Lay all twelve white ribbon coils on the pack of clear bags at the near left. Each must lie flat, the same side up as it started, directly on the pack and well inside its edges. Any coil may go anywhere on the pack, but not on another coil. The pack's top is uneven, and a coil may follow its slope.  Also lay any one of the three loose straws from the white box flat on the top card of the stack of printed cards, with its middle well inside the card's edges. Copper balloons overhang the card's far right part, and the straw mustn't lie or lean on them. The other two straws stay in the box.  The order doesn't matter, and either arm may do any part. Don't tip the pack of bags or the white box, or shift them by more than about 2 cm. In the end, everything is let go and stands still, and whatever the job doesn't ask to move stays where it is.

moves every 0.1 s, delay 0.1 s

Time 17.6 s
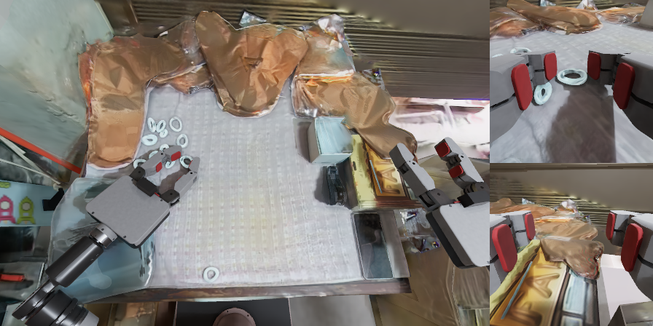C569 R609616310485519597599502515106e654576162 L464648313551531580584504445041e392604174

hold
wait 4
L500496500
L500493500
L500484500
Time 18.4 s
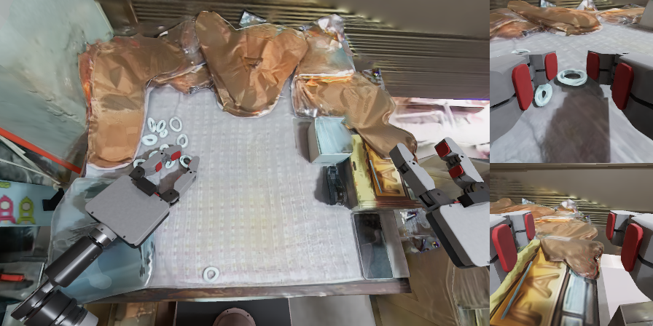C569 R609616310485519597599502515106e654576162 L464646313551531580584504445041e391604174

L500477500
L501477499
L501480499
L501490499
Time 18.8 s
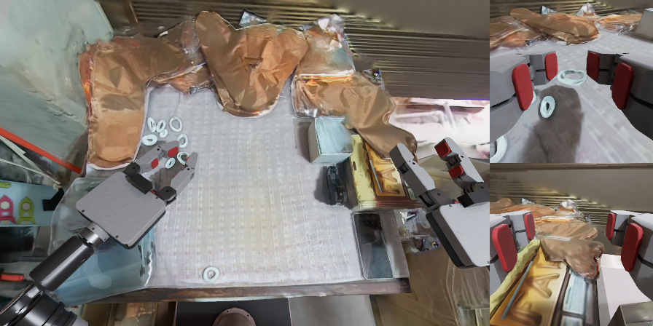C569 R609616310485519597599502515106e654576162 L463638313551532580584504445041e387603175

L501497500
hold
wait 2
L496500496500501501500
L491500493
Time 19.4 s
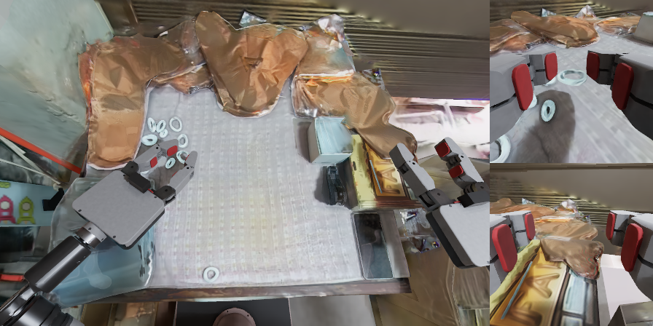C569 R609616310485519597599502515106e654576162 L463637312551532580583504445041e382602175

L481500484498503502500
L472500476497504502500
L465500470497505503500
L460502466496506504500
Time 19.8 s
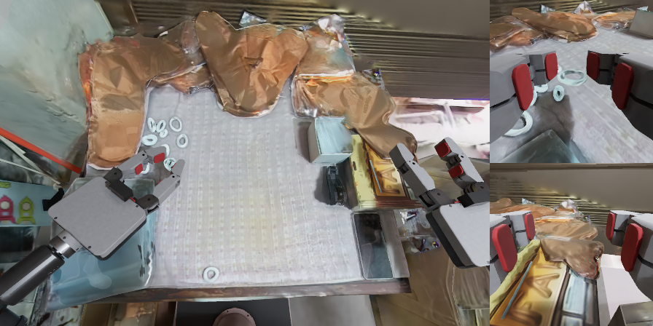C569 R609616310485519597599502515106e654576162 L453636303554536576580504441041e367595172

L458502465497506505500
L458501465497506505500
L463502469497505504500
L468501473497505503500
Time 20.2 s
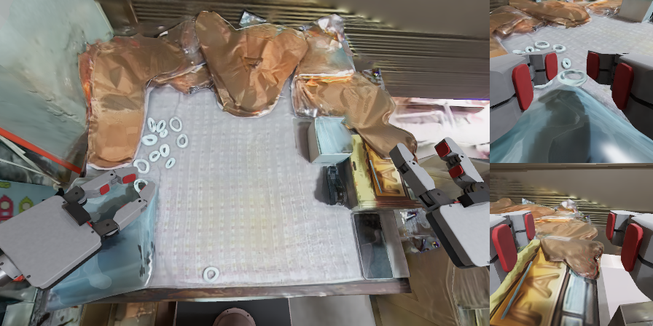C569 R609616310485519597599502515106e654576162 L436636288558542569575506434041e349581166

L480505482498503502500
L488509491
L495510496
L498511499
